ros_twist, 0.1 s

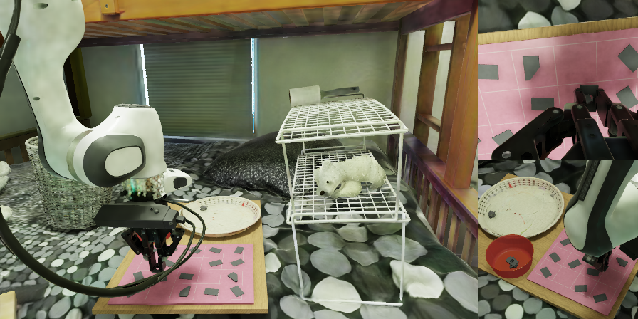R 382 105 70, 1 1 -100, -77 64 0, 18. Camera 225 -512 488, 50 82 -29, 85 -53 -4

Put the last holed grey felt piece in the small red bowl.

twist: {linear: {x: 0.085, y: 0.261, z: 0.082}, angular: {x: 0.00, y: 0.00, z: 0.00}}
gripper: {position: 0.000}
